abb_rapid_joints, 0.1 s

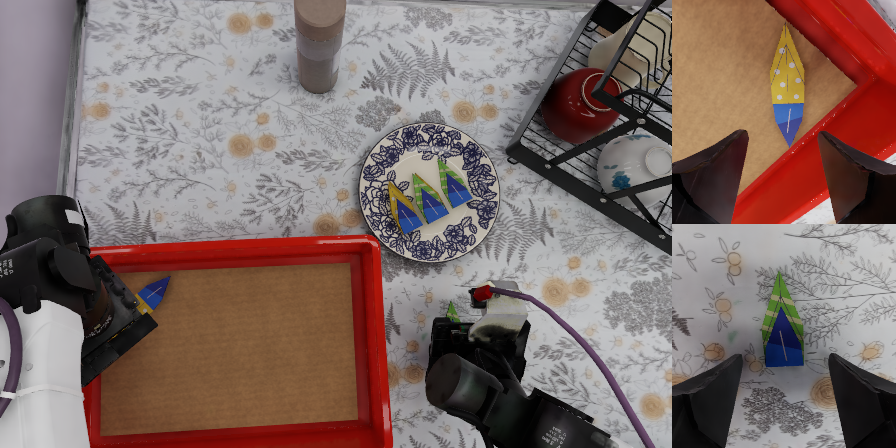R joints 61 105 67 -37 25 58, 212 -5 26, 49 0 -87, 0 -100 0, 73. L joints 25 102 79 -76 -20 -109, 258 456 90, -27 25 -93, 72 69 -3, 58. Camera 294 213 723, 13 -5 -99, 2 -100 5
T_ROB_R: MoveAbsJ [61.2,105.0,66.8,-36.5,24.6,58.4], vmax, fine, tool0;
T_ROB_R: g_MoveTo 72.9;
T_ROB_L: MoveAbsJ [24.7,101.6,79.0,-75.8,-19.9,-109.1], vmax, fine, tool0;
T_ROB_L: g_MoveTo 58.2;

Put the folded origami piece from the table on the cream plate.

T_ROB_R: MoveAbsJ [61.2,107.0,65.2,-34.1,25.8,57.5], vmax, fine, tool0;
T_ROB_R: g_MoveTo 71.9;
T_ROB_L: MoveAbsJ [25.8,102.9,75.8,-72.8,-22.6,-111.2], vmax, fine, tool0;
T_ROB_L: g_MoveTo 58.7;
